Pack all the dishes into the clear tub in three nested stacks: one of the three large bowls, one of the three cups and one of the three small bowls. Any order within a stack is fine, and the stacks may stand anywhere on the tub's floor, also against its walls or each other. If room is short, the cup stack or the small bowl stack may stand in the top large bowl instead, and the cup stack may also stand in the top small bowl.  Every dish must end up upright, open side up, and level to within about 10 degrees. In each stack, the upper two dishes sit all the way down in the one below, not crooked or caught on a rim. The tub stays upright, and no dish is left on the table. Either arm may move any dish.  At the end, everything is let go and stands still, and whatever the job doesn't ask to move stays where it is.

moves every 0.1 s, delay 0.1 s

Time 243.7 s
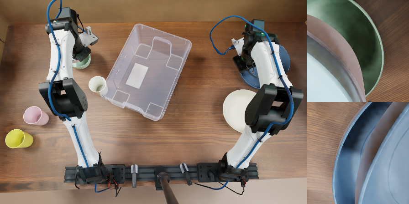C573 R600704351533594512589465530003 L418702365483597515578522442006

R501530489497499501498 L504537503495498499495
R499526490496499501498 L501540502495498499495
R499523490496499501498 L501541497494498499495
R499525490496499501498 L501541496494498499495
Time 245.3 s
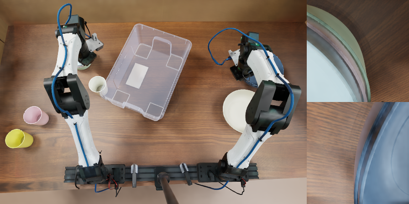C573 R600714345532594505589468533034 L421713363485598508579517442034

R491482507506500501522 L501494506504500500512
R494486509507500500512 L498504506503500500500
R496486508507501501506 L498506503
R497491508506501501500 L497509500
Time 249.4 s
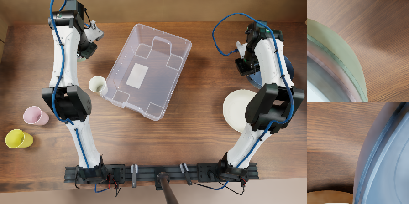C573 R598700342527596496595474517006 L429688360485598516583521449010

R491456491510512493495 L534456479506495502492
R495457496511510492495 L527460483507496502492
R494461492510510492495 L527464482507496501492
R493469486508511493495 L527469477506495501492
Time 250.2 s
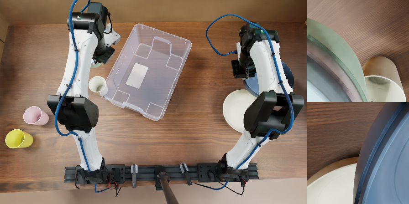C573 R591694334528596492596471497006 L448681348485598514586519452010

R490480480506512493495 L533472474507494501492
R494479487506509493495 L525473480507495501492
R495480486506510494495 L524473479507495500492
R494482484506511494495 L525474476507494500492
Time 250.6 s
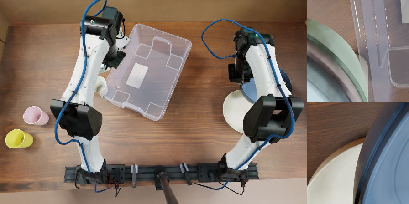C573 R587695329528595488595470487006 L458679343486598514587519455010

R491483480506512494495 L532474472507494500492
R493481486506509494495 L525474479507496500492
R492482486506510494495 L523476479508495499492
R491485484506511495495 L524478477508494499492
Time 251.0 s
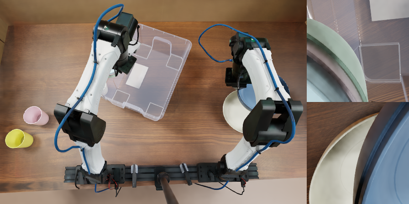C573 R584695324529595485592469477006 L468677336486598514588519457010

R489487480506512495495 L530478472508494499492
R492486486506509495495 L524478479509495498492
R495489491506508495495 L517486482506495500492
R498493494505507496495 L512492486504494501492
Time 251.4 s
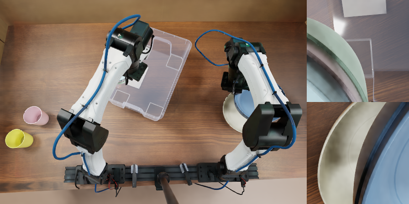C573 R581696319529594482589467468006 L477676329487598515590518459010

R499495495505507496495 L513496486503495501492
R499494497506506496495 L512497487502496501492
R499493498506504496495 L509497489502497501492
R499490499505503496495 L506494493503498501492
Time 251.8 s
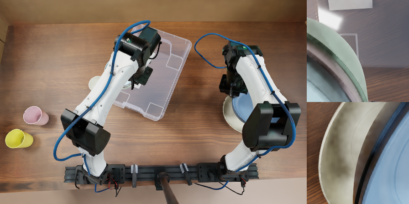C573 R580700316528594480586466462006 L481678326486598512591518462009

R500488501505501496495 L503497495502498501492
R501488502506500496495 L501498497
R501490502505499496495 L501501497501499502492
R501490501505499496495 L501502498
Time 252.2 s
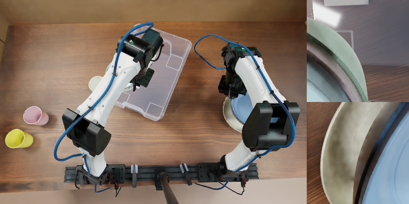C573 R580701316528594480585466460006 L482680325485598511591518463009

R501490501505499496495 L502503499
R501490502505499496495 L502503499501500502492
R501488502504499496495 L502499499
R501486502505499496495 L502497499
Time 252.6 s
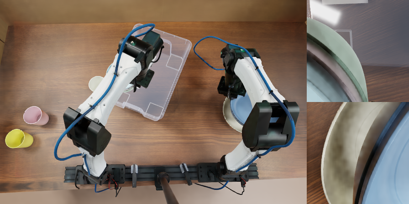C573 R580702316528594480585466460006 L482682325484598510591518463009

R501486502505499497495 L502495499
R501486502504499497495 L502495499
R501486502505499496495 L502495499
R502487502504499496495 L501495499
R503489502503499497495 L499495500
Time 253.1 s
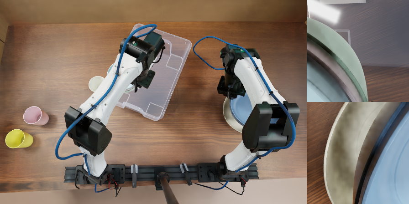C573 R579700316528594483585467459006 L483682324484598510591519463009

R504493501 L498495501
R503496502 L498495501
R502497502 L499495500
R501497503 L500496500
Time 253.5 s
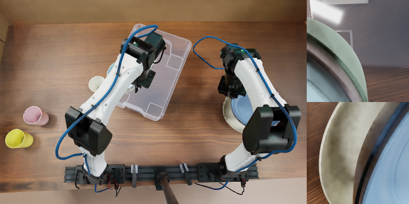C573 R580699316530594483585465460006 L482682325483598511591520463009

R501498503 L500496500
R500498502 L500496500
L500496500
L500496500
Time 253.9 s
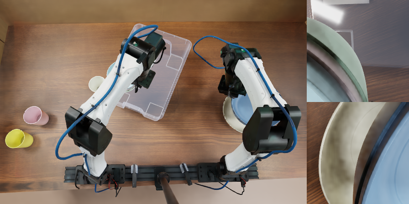C573 R580699317531594484585465459006 L482682325483598511591520463009

L500496500
L500497500
hold
hold
hold
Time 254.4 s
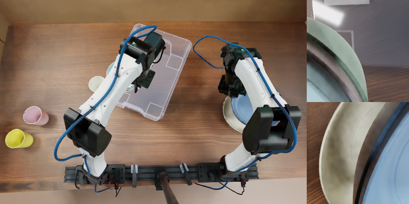C573 R580699317531594484585466459006 L482681325483598512591520463009

hold
R495510499 L501514500
R490519498 L501528500499500500492
R490527497 L499542497496500502492
R492531493 L497548495494500503492
R496533491496501500495 L497550495494500503492
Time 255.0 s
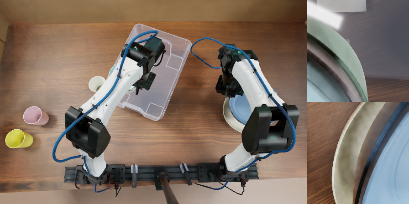C573 R578703318531594487585467459006 L483690325484598513591520464009

R497527491496501500495 L497537495495500502492
R497526490495501500495 L496540495494500502492
R497526491494501500495 L497546497495500502492
R497525491494500500495 L496548495494500503492
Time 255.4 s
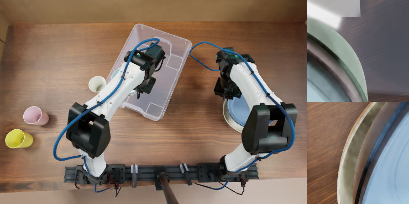C573 R578707318531595489585467458006 L483699326484598514591520464009

R497528490494500500495 L495545493493500503492
R497531490494500500495 L495542493493500503492
R497528490493500500495 L495538494493500503492
R497523490493500500495 L495537493493500503492
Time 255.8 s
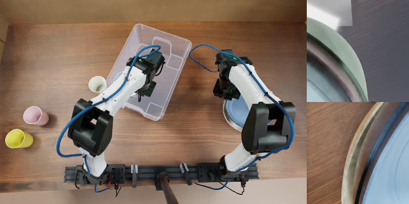C573 R578710318531595489585468458006 L483708326484598513591520464009

R497520490493500500495 L495531493494500503492
R497519490494500500495 L494525493494500503492
R497519490494500500495 L494521494494500502532
R497518490494500500495 L495520494495500502532
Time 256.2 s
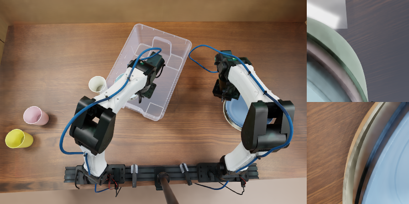C573 R578712318531594488584467458006 L483711326483598512591520463019

R496510493495500500495 L495520494494500502521
R494499498 L494519493494500502500
R491490501498501500517 L497503493495500502500
R488484505499501501517 L501484494496500501500
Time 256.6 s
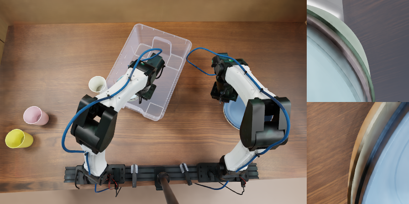C573 R577713315532593483585464461010 L483714324482598509590521463040

R489486510502501501534 L504465498
R491492510503501502523 L509454507504501497500
R493496506501502502511 L511450507505501496500
R495500504501502502513 L508446505508506493514
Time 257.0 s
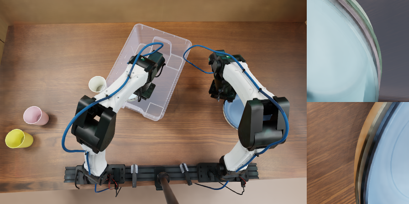C573 R574710317532593484584464460044 L481705322478598504590521461040

R497505504501501502512 L507442507511511490514
R498507503501501502505 L505447505511512490506
R501515500 L494450505511515489512
R504523495 L483455505510516489512
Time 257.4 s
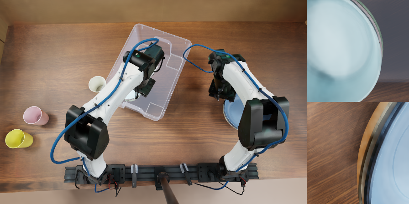C573 R574710319532594486584465459056 L482692324486598514587519454059

R505522492497501501500 L480464503507514491506
R509519490496500501488 L473474502507516491513
R514517491497500501488 L470483501506518490513
R514515491497500502495 L472486499505517491506
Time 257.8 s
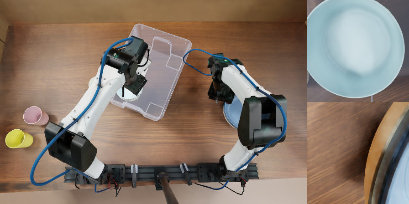C573 R576716317532594486584465459045 L472684326497597523582516445076

R509510493497500502500 L471487500506518490513
R504505496 L471490500507520489513
R502504497 L474492499506518490506
R502504497 L474492499506520489510
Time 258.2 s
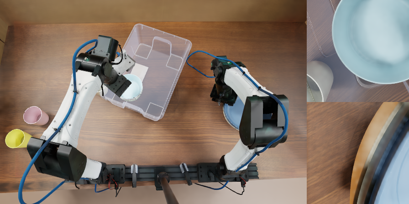C573 R578718316532593484584464459045 L459683327507596527576512436089

R502504497 L473492501507521487510
R502504497 L476493501507519488505
R501503498 L477492501508520487500
R499503498 L477492502508522486500
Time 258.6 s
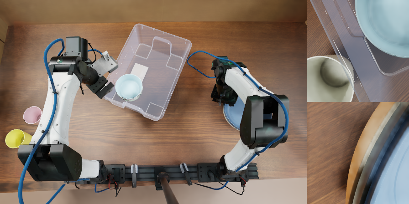C573 R579718315532593484584464459045 L448683327520594528567507426098

R498502499 L478493502507519487500
R498502499 L477494506508520486500
R498501500 L474491510509521485500
L476489511510519487500
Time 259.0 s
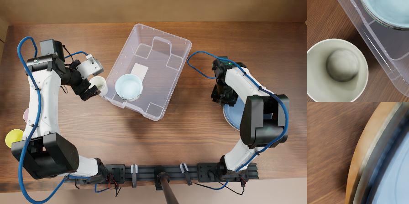C573 R579719315531594483584465460045 L436684326536590524557499418098

L475491512512519487500
L474492512512519486500
L472493512512517487500
L479500513512516489500
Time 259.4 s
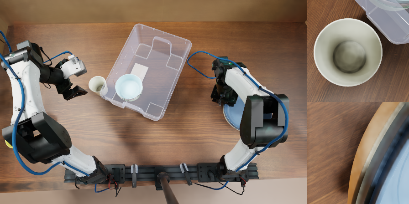C573 R578719315531594483585465460045 L425686327550584519543494410098

L487503512512515490500
L492504511511513491500
L492504509510510492500
L494501509509507493500
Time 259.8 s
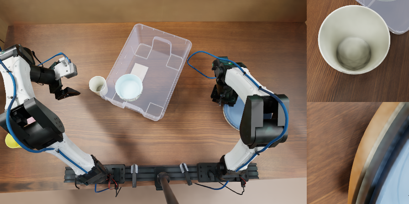C573 R578719315531594483585465460045 L421691328559579515530495405098

L498498508507504494500
L503497508506502495500
L505497508505501496500
L507499508503501496500
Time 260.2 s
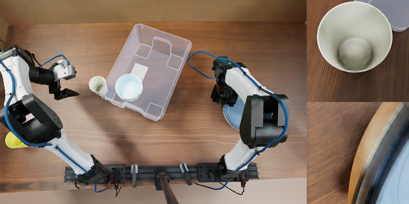C573 R578719315531594483585465460045 L420692329562577514526497404098

L508501507503501496500
L507502507502500496500
L507500506502500495500
L508500504501500495500
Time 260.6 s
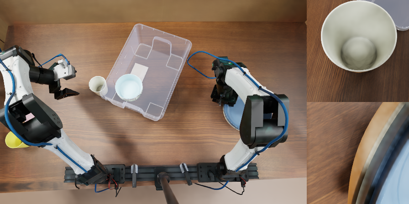C573 R578719315531594483585465460045 L420693330562577515526498403098

L508499504502500495500
L507498504502500496500
L507498504502500496500
L506498504502500497500
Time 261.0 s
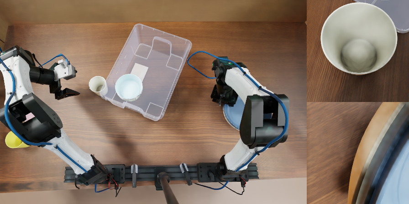C573 R578719315531594483585465460045 L421693330563576516526498404098

L504499503
L503500501
hold
hold
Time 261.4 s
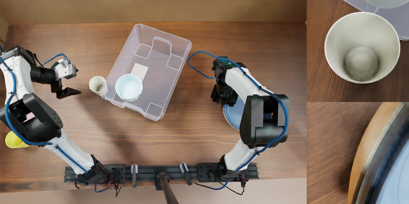C573 R578719315531594483585465460045 L422692331565574517526499404098

hold
hold
L508510502499503500500
L517519505499506500500
L526527505499508500500
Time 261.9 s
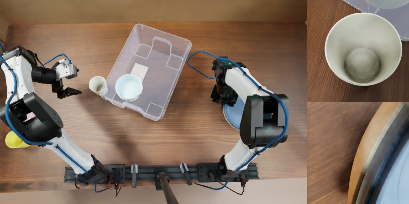C573 R578719315531594483585465460045 L424695332565574516524500403098

L527529503498508500500
L523525501498506500500
L516519501498504500500
L512515500
